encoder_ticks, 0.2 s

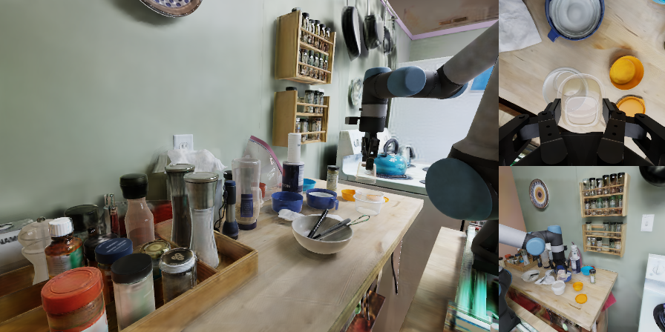R joints -220 -102 130 -119 -90 -70, 359 -127 160, 0 0 -100, 50 -86 0, 50. Camera 98 730 304, 67 -71 -19, -72 -69 1
-455,892,3531,699,1024,1250,50

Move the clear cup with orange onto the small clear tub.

-448,854,3574,693,1024,1257,10
